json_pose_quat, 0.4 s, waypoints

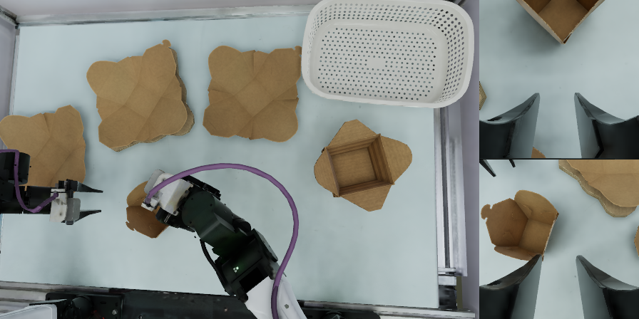R 289 14 183, 38 77 -51, 88 -47 -6, 41. L 271 244 96, -2 -77 -64, -100 3 0, 41. Camera 295 -193 872, 10 13 -99, 2 -99 -13
{"right": {"position": [0.289, 0.014, 0.183], "rotation": [0.277, -0.752, -0.433, -0.412], "gripper": 0.041}, "left": {"position": [0.271, 0.244, 0.096], "rotation": [0.305, 0.630, -0.650, 0.296], "gripper": 0.041}}

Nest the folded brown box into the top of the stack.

{"right": {"position": [0.328, 0.055, 0.168], "rotation": [0.218, -0.864, -0.294, -0.346], "gripper": 0.040}, "left": {"position": [0.270, 0.248, 0.093], "rotation": [0.303, 0.632, -0.654, 0.285], "gripper": 0.040}}
